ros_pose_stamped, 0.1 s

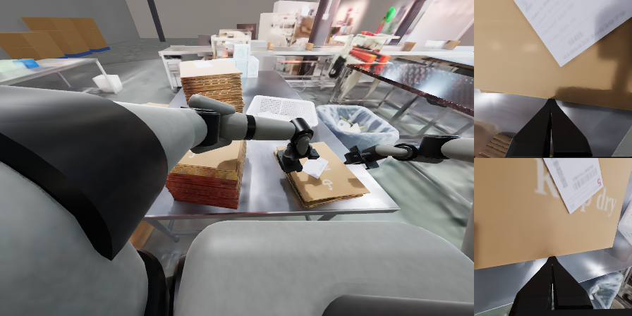R 463 -432 46, 33 28 -90, 90 20 39, 0. L 432 -157 38, 17 -16 -97, -97 -18 -14, 0. Base. Camera 63 61 499, 69 0 -72, 0 -100 0
right_pose: {position: {x: 0.4629, y: -0.4319, z: 0.0459}, orientation: {x: 0.595, y: 0.773, z: 0.214, w: 0.047}}
right_gripper: {position: 0.0000}
left_pose: {position: {x: 0.4316, y: -0.1574, z: 0.0378}, orientation: {x: 0.757, y: -0.642, z: 0.120, w: 0.006}}
left_gripper: {position: 0.0000}
base: {forward: 0.0000, left: 0.0000, turn_left: 0.000}

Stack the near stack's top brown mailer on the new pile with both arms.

right_pose: {position: {x: 0.4718, y: -0.4265, z: 0.0474}, orientation: {x: 0.581, y: 0.779, z: 0.232, w: 0.039}}
left_pose: {position: {x: 0.4248, y: -0.1564, z: 0.0417}, orientation: {x: 0.753, y: -0.644, z: 0.130, w: 0.016}}
